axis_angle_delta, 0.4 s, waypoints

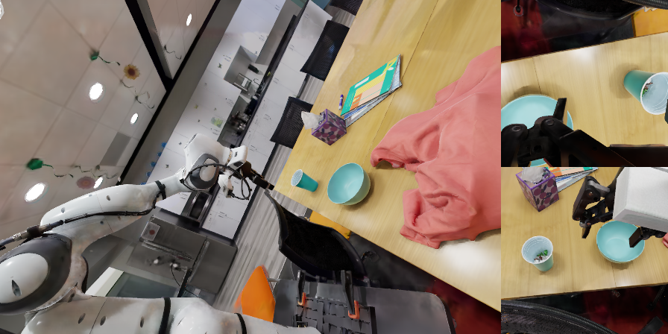R 479 49 306, 9 23 -97, 66 71 23, 87. Camera 80 -564 568, 56 80 -22, 24 -42 -88

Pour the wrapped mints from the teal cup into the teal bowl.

position: 8.9 1.6 -10.4; rotation: 0.61 0.22 -0.76 49.4
